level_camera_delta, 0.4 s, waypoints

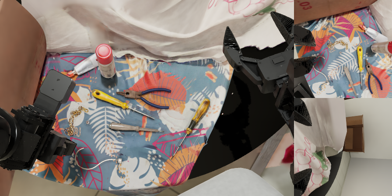R 206 875 391, -32 24 92, 94 0 33, 92. L -181 979 155, 12 98 16, 88 -3 -47, 22. Camera 1088, 0 97 25, 100 0 0

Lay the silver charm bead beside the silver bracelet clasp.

L542575565482500513499
